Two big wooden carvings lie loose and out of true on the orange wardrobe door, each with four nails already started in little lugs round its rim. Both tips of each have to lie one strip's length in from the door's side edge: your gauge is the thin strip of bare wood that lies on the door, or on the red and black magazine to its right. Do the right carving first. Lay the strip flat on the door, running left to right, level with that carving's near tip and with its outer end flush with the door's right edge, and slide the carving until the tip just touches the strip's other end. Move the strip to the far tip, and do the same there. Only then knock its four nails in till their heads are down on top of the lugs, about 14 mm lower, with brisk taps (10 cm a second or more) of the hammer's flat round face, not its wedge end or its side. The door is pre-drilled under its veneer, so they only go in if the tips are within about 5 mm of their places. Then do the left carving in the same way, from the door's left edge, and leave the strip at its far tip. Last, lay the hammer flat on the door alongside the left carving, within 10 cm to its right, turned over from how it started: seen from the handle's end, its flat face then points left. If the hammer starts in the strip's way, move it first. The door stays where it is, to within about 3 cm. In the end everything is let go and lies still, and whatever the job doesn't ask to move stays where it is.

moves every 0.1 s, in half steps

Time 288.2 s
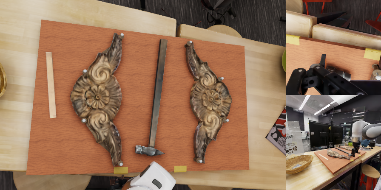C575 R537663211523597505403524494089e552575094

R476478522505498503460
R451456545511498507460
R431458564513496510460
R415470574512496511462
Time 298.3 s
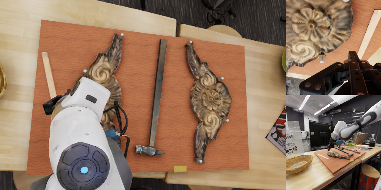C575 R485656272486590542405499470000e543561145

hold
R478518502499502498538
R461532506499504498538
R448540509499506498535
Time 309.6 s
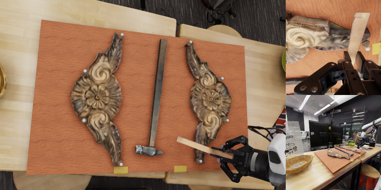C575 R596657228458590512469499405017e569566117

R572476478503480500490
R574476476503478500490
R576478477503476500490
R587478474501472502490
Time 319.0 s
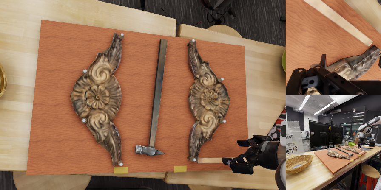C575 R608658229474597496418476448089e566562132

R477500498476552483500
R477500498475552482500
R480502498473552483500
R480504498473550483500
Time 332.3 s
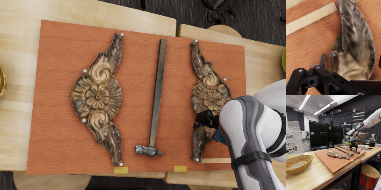C575 R596673242485594471412500547089e561563160

R505420496502492499500
R509412492500476500500
R514416486496460498500
R522436480495448497500
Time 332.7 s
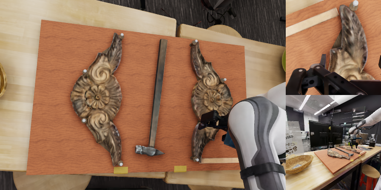C575 R596663242487595472408499539089e560562156

R525454477492442496500
R528466475492440496500
R529470472492438496500
R533476468492438496500
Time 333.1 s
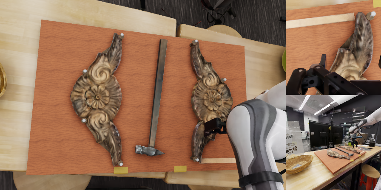C575 R600659240497595468401501512089e560562153

R532482464492438496500
R534488460492438496500
R533490458492438496500
R533492461493438495500
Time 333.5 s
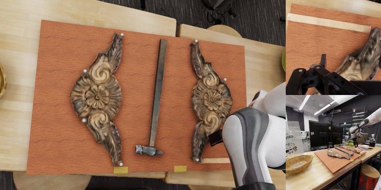C575 R604658236506594466401502487089e559561151

R532494464496438495500
R534496465497436497500
R534496465497436497500
R532498466497436497500
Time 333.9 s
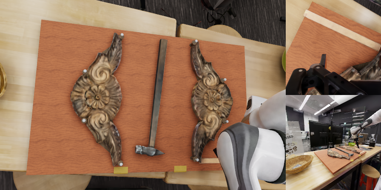C575 R609658230518593467410502457089e559561144

R533500468497436497500
R532502469497436497500
R532504469497438497500
R530508470499438498500
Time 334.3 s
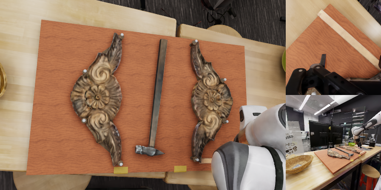C575 R613658227527592472424502435089e559561137

R530510470499438498500
R529512472499436498500
R527514473499436498500
R525518477499436498500
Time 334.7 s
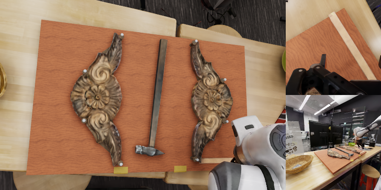C575 R617660224534592479445502416089e559562129

R524520478499438498500
R522522480499440498500
R519520482499446498500
R516516485499452498500
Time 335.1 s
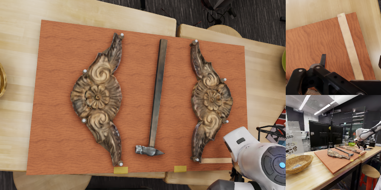C575 R619664221539591488470501405089e560563121

R512508490499466498500
R512506493499470498500
R515506493500472497500
R518510493500470497500
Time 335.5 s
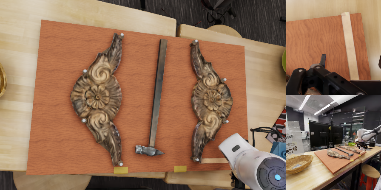C575 R620667220541591494485500401089e561565116

R518512491499468498500
R517508492499474498500
R515502493499482498500
R515496496500488497500
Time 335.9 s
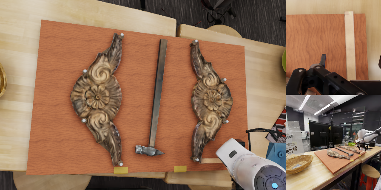C575 R620669219541591498494500400089e561566114

R516494497500490497500
R516494497500492497500
R516496497500492497500
R513496497
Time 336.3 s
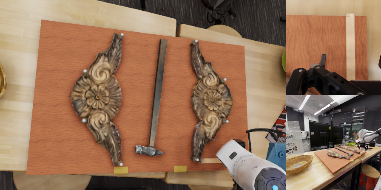C575 R621668219542591499497500400089e561566113

R507498497
R503498497
hold
hold
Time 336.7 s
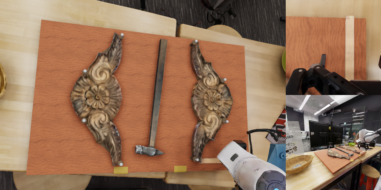C575 R622668219542591500499500400089e561566112

hold
hold
hold
R502506499500502500460
R502512499498502501460
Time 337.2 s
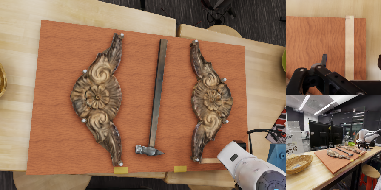C575 R622668218542591500499500400081e561566112

R502518499498502501460
R503522500500502500462
R503524500499502498472
R504520502499502498482
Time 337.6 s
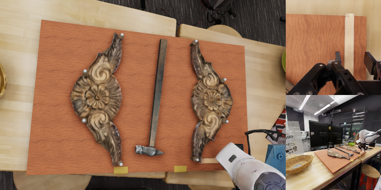C575 R622670218542591500499501400046e561566112

R504520502499504498492
R505520503
R505520503
R505520503
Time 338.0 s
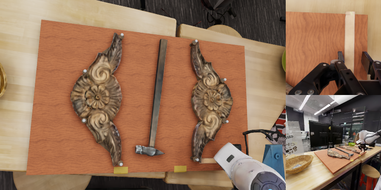C575 R622672218542591500500500400037e561566113

R505518503
R505516503
R505514503
R505514503
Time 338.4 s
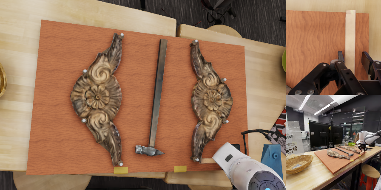C575 R622673218542591500500500400037e561566114

R505514503
R505514503
R504514502
R504514502
R504516502
R504516502
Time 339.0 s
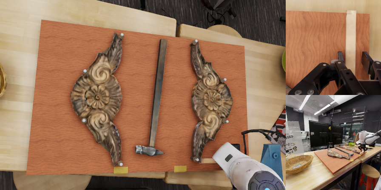C575 R622674218542591501500501400037e561565114

R501516502
R500500500500500500500
hold
hold
hold
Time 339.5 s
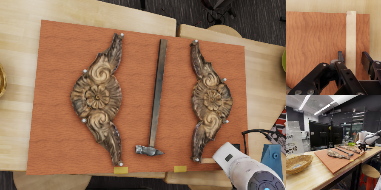C575 R622673218542591501500501400037e561565114

R500502500500500500462
R500504500500500500462
R500504500500500500465
R499506498500500500475
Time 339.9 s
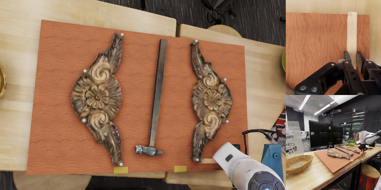C575 R622673218543590501500501400017e561565114

R497506500498500501482
R497506500498500501483
R499500498500500497483
R499496498499500493490
R512496498499500493490
R523494497498502494490
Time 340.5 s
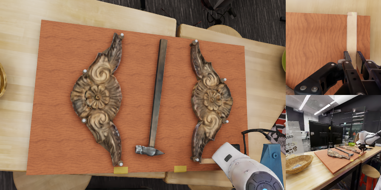C575 R622673218544590501501501400017e561565114

R533474496
R540454499
R533416528
R521384555
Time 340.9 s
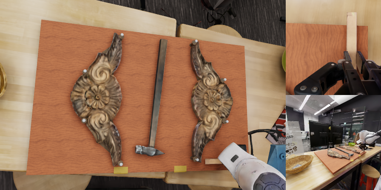C575 R626670218545589502500502400017e561565114

R504386574
R485402589
R479426589495502504490
R479454594494502505490
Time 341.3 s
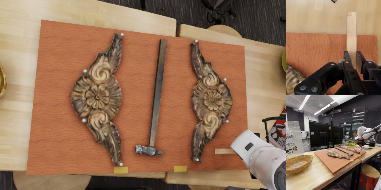C575 R627656230546588504501504400017e562564118

R481472600491504505490
R480482606491504505490
R482486586490504503490
R482488589493504503490
